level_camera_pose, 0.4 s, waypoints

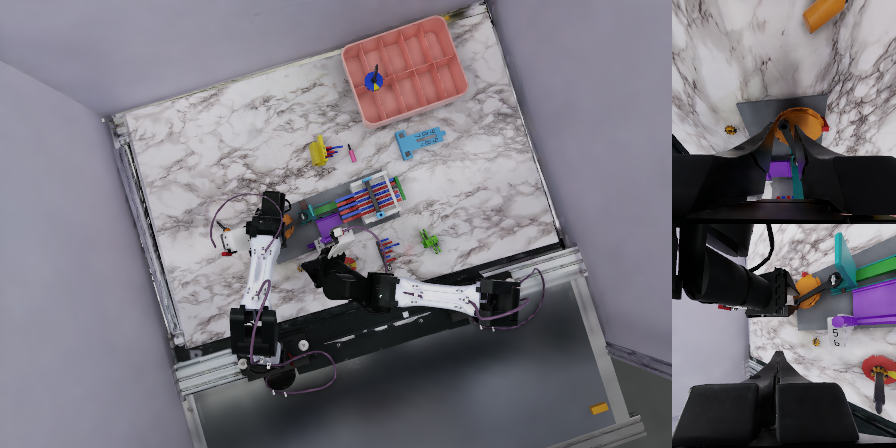R -76 1288 -32, -69 52 50, 69 69 22, 0. L -177 1408 40, -29 95 -8, -27 0 96, 27. Camera 1462, 0 100 5, 100 0 0
R481822242431552550569569522000 L456852260471595492473500596027

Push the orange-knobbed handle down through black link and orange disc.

R481822242431552550568569522000 L455844260471595492472500596027
